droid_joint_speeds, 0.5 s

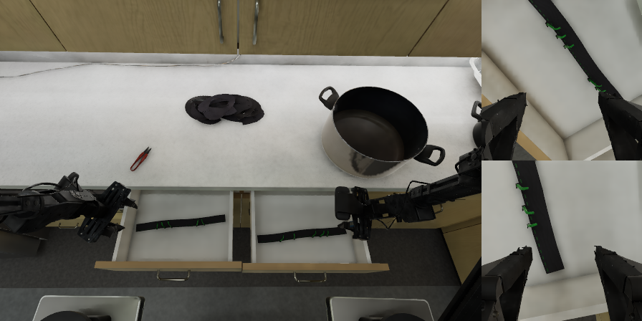R joints -17 43 37 -113 -19 13, 302 -337 -13, 12 25 -96, 98 -15 9, 51. L joints 9 17 53 -41 13 -10, 272 308 86, 16 -12 -98, 85 -48 20, 58. Camera 97 -4 766, 46 -1 -89, 1 -100 1

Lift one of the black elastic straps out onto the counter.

[-0.06, 0.43, -0.30, -0.53, -0.01, 0.08, 0.34, 0.06, 0.50, -0.28, -0.26, 0.01, -0.10, 0.30]
